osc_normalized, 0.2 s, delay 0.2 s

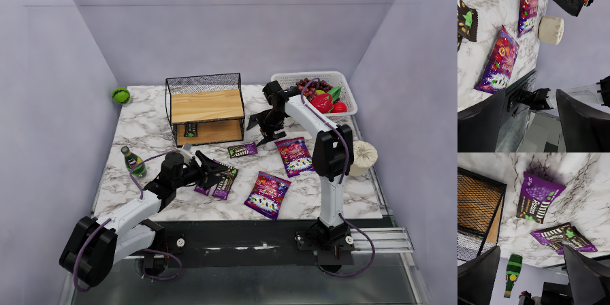R 390 -73 110, 6 28 -96, -89 -43 -18, 75. L 212 64 145, 50 -79 -35, 20 -29 94, 61. Camera -180 47 954, 51 -1 -86, -2 -100 0

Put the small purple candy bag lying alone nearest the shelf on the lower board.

[0.006, 0.042, -0.118, -0.009, 0.067, -0.101, -0.77, 0.000, 0.000, 0.000, 0.000, 0.000, 0.000, -0.44]
